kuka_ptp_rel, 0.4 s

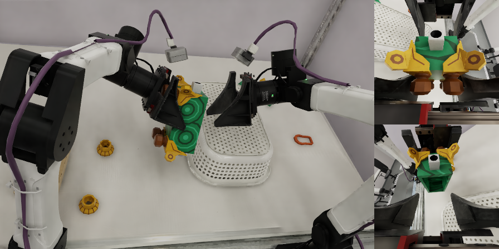R joints 15 86 57 -8 -71 -6, 276 -61 202, 0 98 -21, 86 -10 -50, 90. L joints -24 102 81 -43 67 31, 277 23 189, -21 -92 -34, -87 2 49, 77. Camera -249 190 731, 66 -24 -71, -15 -97 19

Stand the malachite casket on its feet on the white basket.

R: PTP_REL {A1 0.00, A2 0.09, A3 0.05, A4 0.04, A5 -0.03, A6 -0.01}
R: GRIP(90.6)
L: PTP_REL {A1 0.03, A2 0.30, A3 0.25, A4 -0.30, A5 0.35, A6 0.41}
L: GRIP(35.7)
